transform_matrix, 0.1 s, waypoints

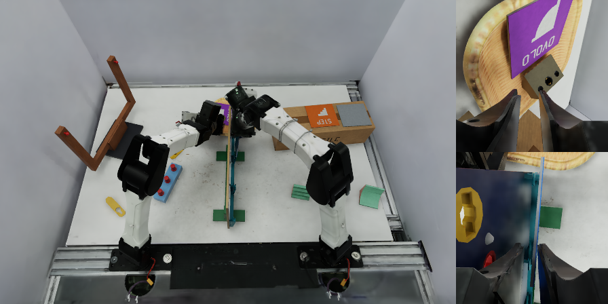R 388 -18 153, 49 16 -86, -1 -98 -18, 12. L 506 42 69, 73 -10 -68, 67 -12 73, 21. Camera -161 5 959, 51 1 -86, -1 -100 -2
right matrix: 0.873 -0.010 0.487 0.388 -0.099 -0.983 0.156 -0.018 0.477 -0.185 -0.859 0.153; gripper: 0.012
left matrix: 0.154 0.671 0.725 0.506 0.988 -0.122 -0.097 0.042 0.024 0.731 -0.682 0.069; gripper: 0.021

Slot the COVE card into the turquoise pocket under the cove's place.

right matrix: 0.866 -0.034 0.499 0.393 -0.118 -0.983 0.137 -0.024 0.486 -0.178 -0.856 0.155
left matrix: 0.153 0.672 0.724 0.505 0.988 -0.122 -0.095 0.043 0.024 0.730 -0.683 0.069; gripper: 0.022
